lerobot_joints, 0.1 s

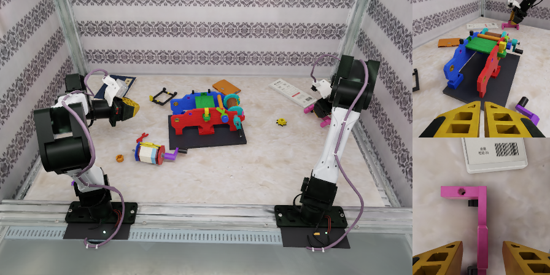R joints -22 115 77 -25 -17 -51, 450 -439 43, 51 9 -86, 48 -85 20, 33. L joints 17 64 38 -27 70 52, 267 225 188, 49 -82 -30, -86 -51 0, 0. Camera -534 -14 820, 73 2 -69, 2 -100 0
{"right_j1.pos": -22.3, "right_j2.pos": 114.6, "right_j3.pos": 77.2, "right_j4.pos": -25.1, "right_j5.pos": -16.7, "right_j6.pos": -51.1, "right_grip.pos": 35, "left_j1.pos": 17.3, "left_j2.pos": 64.0, "left_j3.pos": 38.0, "left_j4.pos": -27.2, "left_j5.pos": 69.6, "left_j6.pos": 51.9, "left_grip.pos": 0}

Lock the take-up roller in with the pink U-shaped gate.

{"right_j1.pos": -22.2, "right_j2.pos": 114.6, "right_j3.pos": 77.6, "right_j4.pos": -25.1, "right_j5.pos": -17.3, "right_j6.pos": -50.7, "right_grip.pos": 34, "left_j1.pos": 17.3, "left_j2.pos": 64.0, "left_j3.pos": 38.0, "left_j4.pos": -27.2, "left_j5.pos": 69.6, "left_j6.pos": 51.9, "left_grip.pos": 0}
